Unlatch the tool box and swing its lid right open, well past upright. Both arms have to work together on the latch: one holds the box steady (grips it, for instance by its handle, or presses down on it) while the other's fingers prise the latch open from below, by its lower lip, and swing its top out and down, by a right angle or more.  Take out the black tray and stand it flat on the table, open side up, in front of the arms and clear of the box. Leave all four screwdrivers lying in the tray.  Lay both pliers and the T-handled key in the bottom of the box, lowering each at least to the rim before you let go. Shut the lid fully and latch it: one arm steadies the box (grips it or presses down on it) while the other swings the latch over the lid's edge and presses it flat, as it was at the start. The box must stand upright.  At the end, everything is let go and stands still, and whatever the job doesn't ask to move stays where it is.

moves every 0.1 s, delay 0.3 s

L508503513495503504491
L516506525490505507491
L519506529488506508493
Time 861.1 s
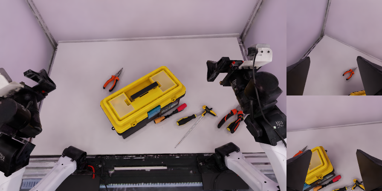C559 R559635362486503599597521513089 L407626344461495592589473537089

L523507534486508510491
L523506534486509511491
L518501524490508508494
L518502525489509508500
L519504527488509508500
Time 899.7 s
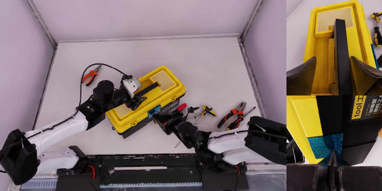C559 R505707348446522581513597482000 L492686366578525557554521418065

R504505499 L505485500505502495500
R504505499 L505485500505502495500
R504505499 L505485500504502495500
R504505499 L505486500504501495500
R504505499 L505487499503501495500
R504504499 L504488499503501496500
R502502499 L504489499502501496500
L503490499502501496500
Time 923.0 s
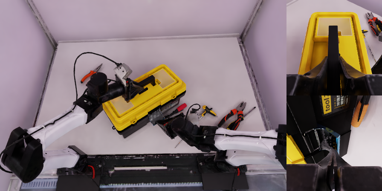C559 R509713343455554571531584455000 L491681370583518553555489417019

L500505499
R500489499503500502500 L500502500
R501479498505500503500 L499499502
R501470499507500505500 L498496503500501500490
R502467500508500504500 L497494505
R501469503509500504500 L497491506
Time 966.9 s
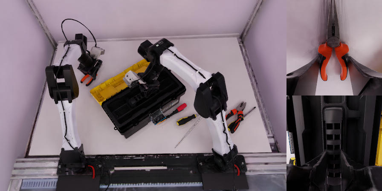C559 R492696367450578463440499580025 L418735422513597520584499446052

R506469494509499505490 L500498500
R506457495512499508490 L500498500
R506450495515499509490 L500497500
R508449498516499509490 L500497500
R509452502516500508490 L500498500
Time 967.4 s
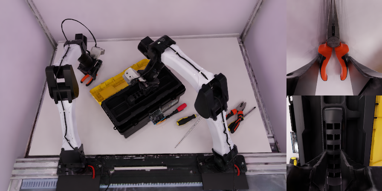C559 R491691367447578466440494580025 L418735422513597520584499446052

R515462516514506507490 L499498500
R522469530512513506490 L500498500
R525477534510515505490 L500497500
R531481541509519504490 L499497500
R533484543508520504490 L500498500
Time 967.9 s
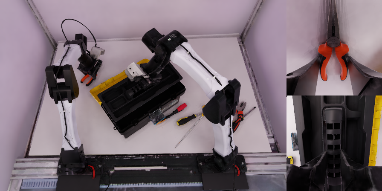C559 R492677367438575476442478579025 L418735422513597520584499446052

R532487540507520503490 L500498500
R534486540508521503490 L500484500
R536484541508521503490 L500471500
R536483538509520503490 L500462500
R540481540510521504490 L505456498
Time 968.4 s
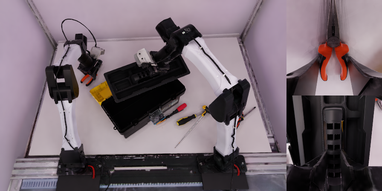C559 R501674382430571494464472589025 L418734422513597519584499446052

R542481539510522504490 L511456493
R542480537510521503490 L516459488
R543478537510522503490 L526460484498502499490
R545478537510522503490 L534463481498503499490
R546480535510522503490 L536464479499503499490
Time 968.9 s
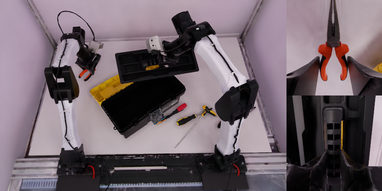C559 R511671394427567510484468593025 L419723423513597521584500446052

R549479534510522503490 L537457479501503499490
R551478533511523503490 L536450480504502499490
R550477531511522503490 L533446479505502499490
R549483529509522502490 L533446476505501499490
R547488527507522501490 L533450473504501499490
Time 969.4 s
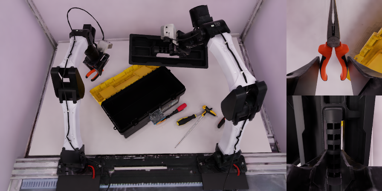C559 R524668405427562529506464593025 L433719417515598514581496442052

R544494525506521501490 L531456471502501499490
R541506523501520499490 L530459468501502500490
R539514521497519498490 L529460466
R537518520494518497490 L527460466502501500490
R536529520491518497490 L526459463502501499490
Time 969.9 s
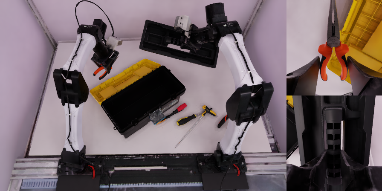C559 R535669413430558542526466590025 L447707411516597516579497439052

R536540520488519496490 L525460461502502499490
R536543519487519496490 L523462462
R537544516487519495490 L523466460502502499490
R538545513487519495490 L523471457502503499490
R538546511486518495490 L522474456502504499490
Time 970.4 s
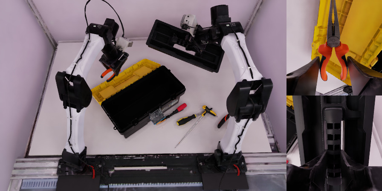C559 R542678417435563543539480590025 L460697399516598515576497435052

R539549509487517494490 L521475457503504499490
R540551509487516493490 L520475460504504498490
R541553506487515492490 L518478460504503498490
R535540506491512492490 L512481472504502498490
R534542504492510491490 L511483470505503497490
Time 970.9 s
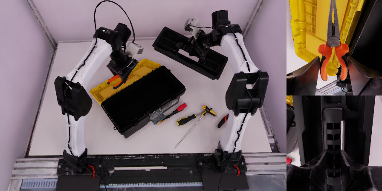C559 R549693419440570539551496586025 L470693384516598511571497430052

R532544503494509491490 L511484467505504497490
R533548503493509491490 L511485460504505498490
R530551503495508491490 L514482457505508497490
R528547505497507492490 L512483460506509497490
R524540504500506492490 L507487465505508497490
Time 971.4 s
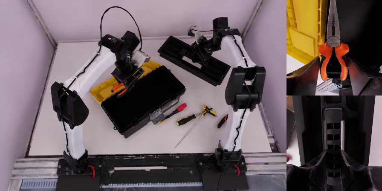C559 R554704419443574535555504583025 L475692372515598510568497426052

R521532506502506492490 L504489471505507498490
R521523507503506492490 L502490483505504497490
R521522506502506493490 L500491492504502497490
R520521506502505493490 L499491498504500497490
R520523504501505493490 L498491500504500497490
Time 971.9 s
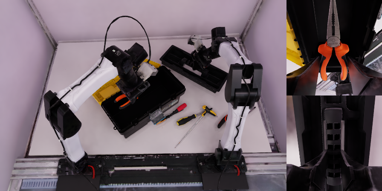C559 R556717419444576533557506582025 L480689358517598510558498419052

R520522503500505493490 L498492499504500498490
R520521502500505493490 L498492499503500498490
R520519502500505493490 L498492499503500498490
R520520501500505493490 L498492498503500497490
R520521501500505493490 L498492498503500497490
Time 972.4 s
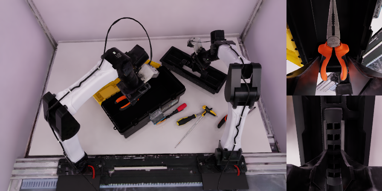C559 R556721420444576534557505582025 L480689358518598511558499419052

R520521501499505493490 L498492498503500498490
R520518501499505493490 L498491498503500498490
R520515501500505493490 L498491499503500498490
R520512501500505493490 L498491498503500497490
R520511501500505493490 L498491498503500497490
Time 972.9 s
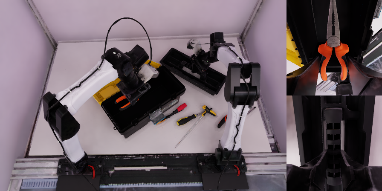C559 R556724420444576534557505582025 L480689358518598511558499419052

R520510501500505493490 L498491498503500497490
R520510501500505493490 L498491499503500498490
R520510501500505493490 L498491499503500498490
R520510501500505493490 L498491499503500498490
R520510500500505493490 L498492499503500498490
R519509500500505493490 L498493499503500498490
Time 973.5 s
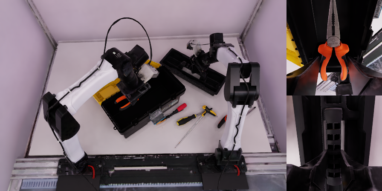C559 R556724420444576534557505582025 L480689358518598511558499419052

R515506500500504494490 L498493498502500498490
R510504500500503495490 L499493498502500498490
R508503500500502496490 L499494499
R507502500500502496490 L499494499
R507502500500502497490 L499494499
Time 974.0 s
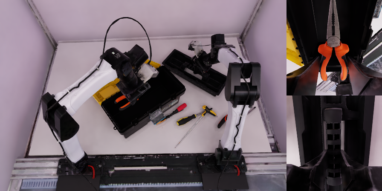C559 R559726420448577536559503580025 L480689358518598512558499419052

R507502500500502497490 L498494499
R507502500500502497490 L498494499
R507502500500502497490 L499494499
R507502500500502497490 L499495499
R506502500500502497490 L499496499
R505501500 L499496499
R504500500 L499496499
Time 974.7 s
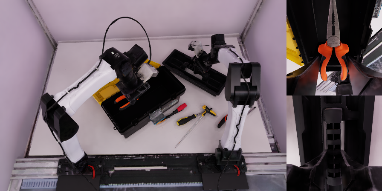C559 R559726420449578536560502580025 L480688358519597512558499419052

R502499500 L499496499
R501499500 L499496499
R501498500 L499496499
R501498500 L499498499
R501498500
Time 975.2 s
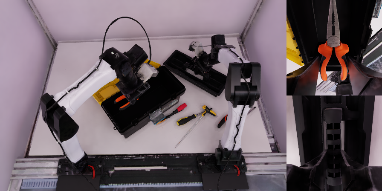C559 R560727420450579536561501580025 L480688358519597513558499419052

R501498500
R501498500 L501502501
R501498500 L501502501
R501498500 L501502501
R501500500 L500516502
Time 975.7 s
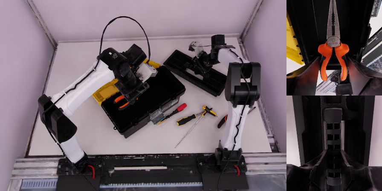C559 R560727420450579536561501580025 L479687358520597514558499419052

R501501500 L499531502
R501502500 L499537502
R501502500500500500522 L501539505
R501502499500500500522 L504538510503501497490
R500502499499500500521 L505534511504501497490
R500502499 L504536511504501497490
R499502498 L504537512504501497490
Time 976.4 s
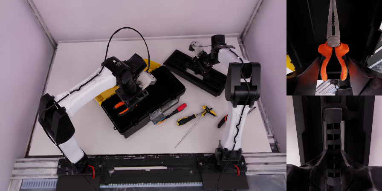C559 R561727421451579537561501579044 L477701356517598510558499419052

R499502498 L503535512504501497490
R499487498 L502534511503501497490
R499472498 L503532512503501497490
R499472498 L503524512503501498490
R499461497 L502515510
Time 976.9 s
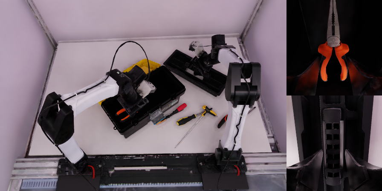C559 R561727421451579537561501579046 L477716356518598512558499419052

R498455493 L502508510
R498453491 L501507508
R496451485501494495500 L498508505
R493454476502489490500 L498508505
R490459466501484485500 L497508504
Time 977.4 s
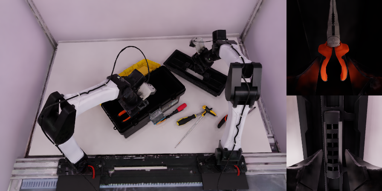C559 R561719422451579536561502579046 L479719357521597515558500419052

R488461461501480482500 L497508504
R485462459502477481500 L497508504
R488463458502475481500 L497508504
R493465457501475481500 L497508504
R496467455500476481500 L497508504
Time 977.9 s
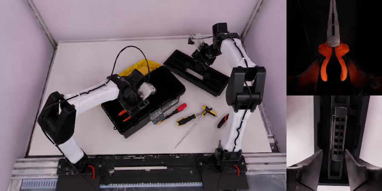C559 R558706412458585531547492588046 L479719357521597515558500419052

R497469454500475481500 L497508503
R498469453500475481500 L498507502
R499475453500474481500 L499503501
R501484453498474481500
R502501454497474481500
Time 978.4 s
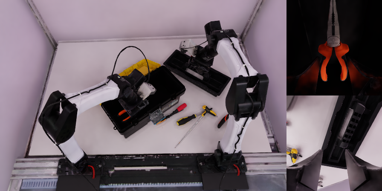C559 R556696401467591524522483596046 L478721358520597514558500418052

R503515455495474481500
R505525458495474482500
R505526462497473482500
R506526466499473483500
R505525469501472484500
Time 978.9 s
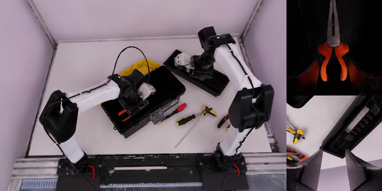C559 R557698385481597514489484598046 L478721358520597514557500418052

R506524472501472484500
R507525472501472485500
R507523474501474485500
R507521476500476487500
R506516481500479488500
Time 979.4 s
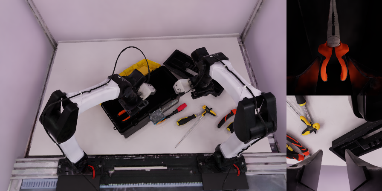C559 R560710372495600508458491590046 L478721358520597514557500418052

R505509489500485492500
R505507490500487493500
R504506490500488493500
R504507487499488493500
R503507487498489493500
